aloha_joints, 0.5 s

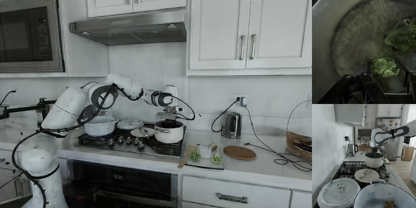R joints -8 34 14 -77 -8 113 -21, 729 34 76, 4 1 -100, -44 90 -1, 41. Camera 52 -815 476, 54 83 -16, 84 -55 -1
[-0.133, 0.596, 0.239, -1.345, -0.138, 1.968, -0.360, 0.47]

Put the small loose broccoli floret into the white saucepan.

[-0.135, 0.592, 0.241, -1.345, -0.133, 1.959, -0.363, 0.61]
